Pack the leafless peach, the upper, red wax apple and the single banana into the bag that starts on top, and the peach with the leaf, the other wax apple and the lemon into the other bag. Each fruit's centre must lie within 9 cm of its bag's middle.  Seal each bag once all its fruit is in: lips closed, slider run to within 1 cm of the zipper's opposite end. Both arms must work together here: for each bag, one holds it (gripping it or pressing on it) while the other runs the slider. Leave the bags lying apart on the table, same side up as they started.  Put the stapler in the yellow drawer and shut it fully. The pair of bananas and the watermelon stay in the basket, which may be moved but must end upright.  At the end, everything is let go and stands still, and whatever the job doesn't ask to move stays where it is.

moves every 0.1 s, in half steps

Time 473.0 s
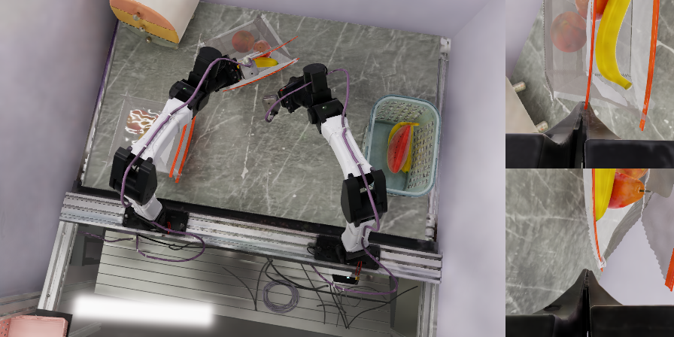C579 R532808378448566555473427563000 L484800385549560563539550422002

R579480477511530535500 L511532476522500511499
R549478484506532542500 L513532471524500514499
R527480486496538552500 L513534471525500515499
R519488479487542560500 L513534474525500515499
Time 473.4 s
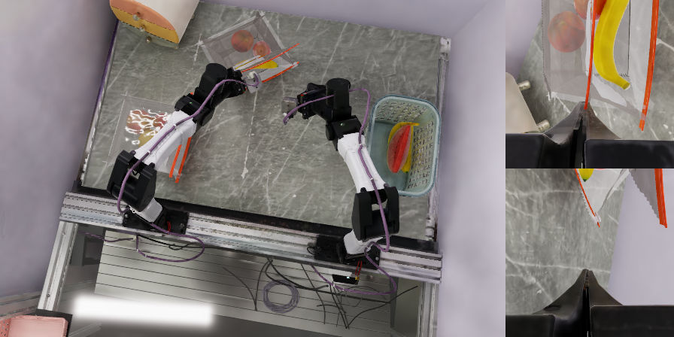C579 R543806373448555565499423564000 L486805381545555570537559429002

R524492478479550566500 L509534477527500517499
R525490480476554571500 L509534477527500517499
R523490487471558575500 L507536477527500517499
R515494490466558579500 L507534477528500516499
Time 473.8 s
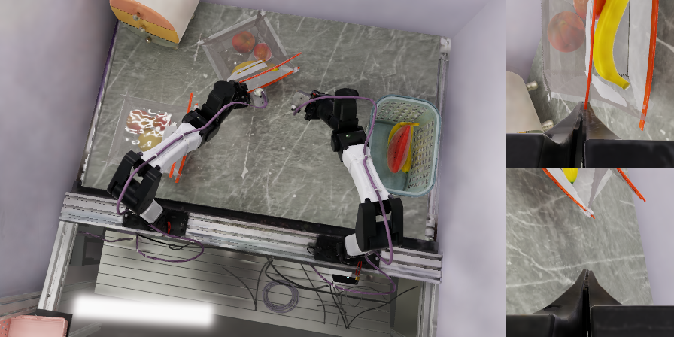C579 R546804368448546572539437568000 L489810377542549576533570437002

R510496497464560579500 L505532475528500516499
R507500499461560578500 L505532475527500517499
R505502503458562581500 L506528479519502513499
R505502506456564582500 L504524486509502511499
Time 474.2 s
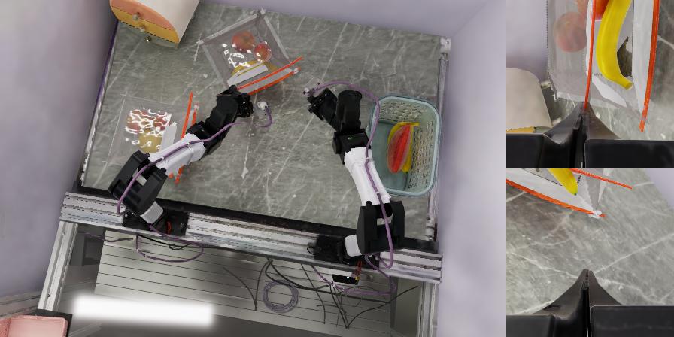C579 R546803367451542577573472562000 L489812375540541582530579446002

R502502509453564585500 L501522492502502509539
R500502513453566585500 L502522493499502508539
R497500518454566586500 L504524492499504508531
R496496524454566586500 L502526490498504510500
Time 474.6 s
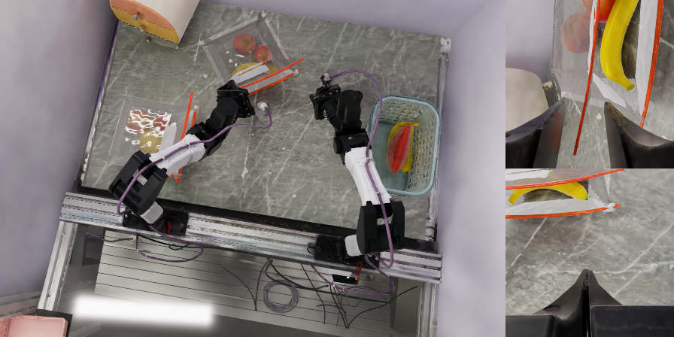C579 R545804366457542580590517539000 L490812375540540583530579447040

R496496527457564584500 L503510469498504510500
R495496532461564581500 L501490450498502507500
R495500535462562577500 L498466437
R495502538461562576500 L491442435497498497500
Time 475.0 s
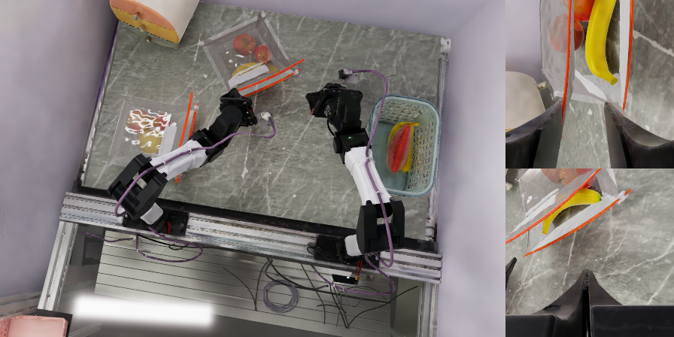C579 R543803366463544582582556507000 L492813368541542581525580446040

R496502542463560574500 L468422477482494481506
R496502542463562574500 L449422513462492469506
R493504539463560574500 L445436553447492461512
R492510538461560573500 L451440573441492453508
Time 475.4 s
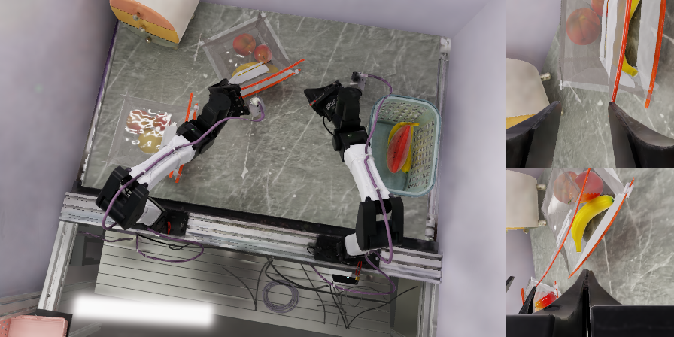C579 R542802369469546584555580476000 L484800373541545579538570440050

R486512537461558573500 L478472577435500449514
R483512537461558573500 L503512583430504449509
R484512531472544551500 L515540588428508450515
R490512526481530531500 L520544587428506450510
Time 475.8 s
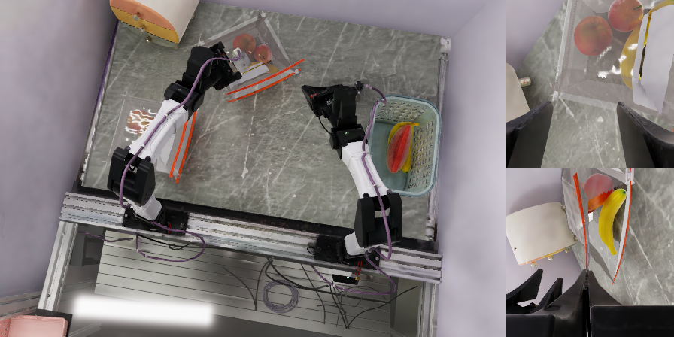C579 R541802371473550583519587454000 L481799392550554568554542427066

R495512522490518513500 L529534574438506453512
R496512521494510502500 L537526565446504453506
R495512519496508498500 L553536542456506461507
R495514519496506495500 L559548532463504468500
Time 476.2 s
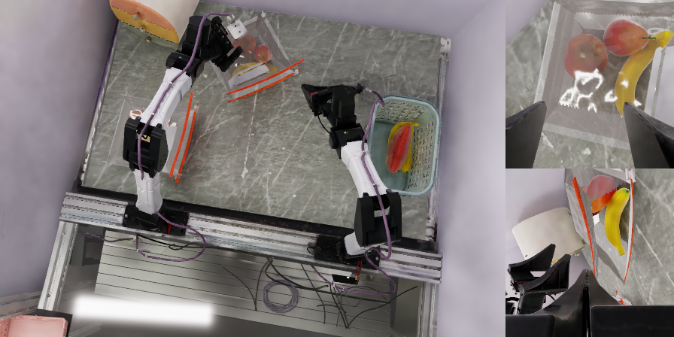C579 R541802373475550583512586451000 L486807406560557556559516421076

R495514517498504494500 L558554520471504474500
R496512508 L552550517478502479500
R500506503 L536534512486502483500
L530514509496502485500
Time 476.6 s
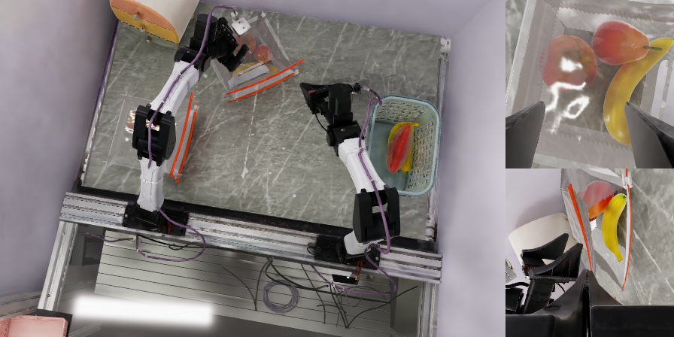C579 R540803374477552582513585450000 L491818409563559551561504421077

L523514502498502488500
L517528499496504493500
L513542494495504494500
L510554490492504496500
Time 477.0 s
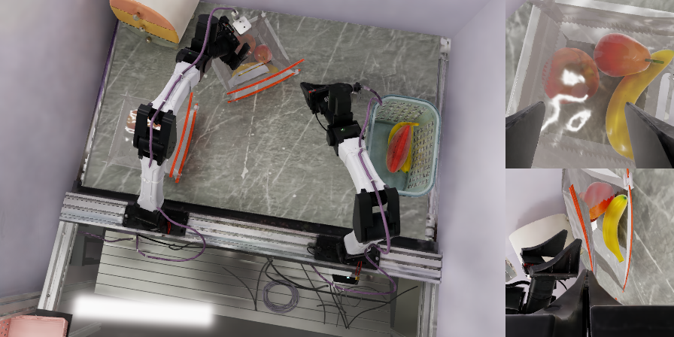C579 R540803374478552583513586450000 L493818411565555553560505420077

L507554486490502498500
L502554483487502500500
L499554480484500503500
L498554478483500504500
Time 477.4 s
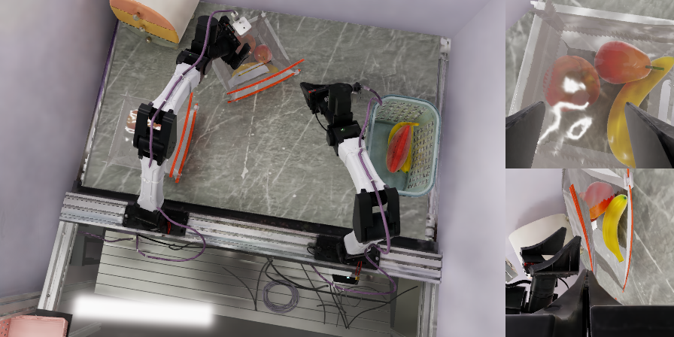C579 R540803374478552583513586450000 L494818412567551554560506420077

L496554480481500505500
L497554477481500505500
L497552477481500505500
L495552478481500505500
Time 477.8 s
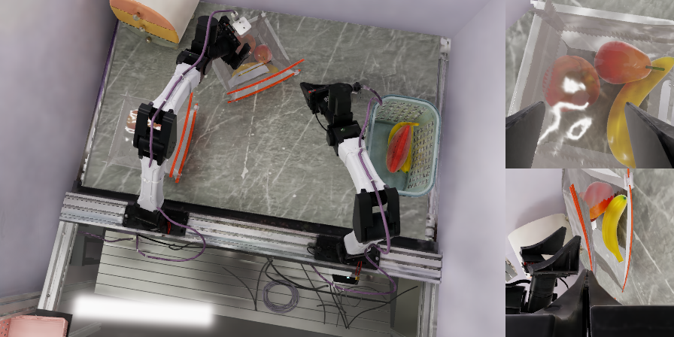C579 R540803374478552583513586450000 L494818412567551554560505420077

L495550478483502504500
L496550480483502504500
L496548480483502504500
L496548480484502505500
L496548480484502505500
L495548478484502505500
L496548480484502505500
L496548480484502505500
L496548480484502505500
L496548480484502505500
L500500500500500500500
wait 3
L500510500
L500516500
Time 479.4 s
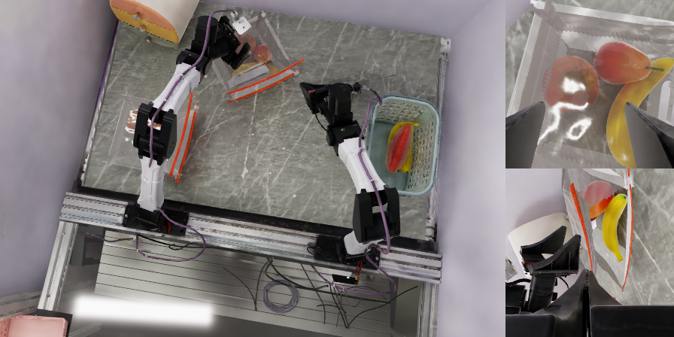C579 R540803374477552582513586450000 L494818412567551554561505421077

L500520500
L499528498
L499534498
L496538498
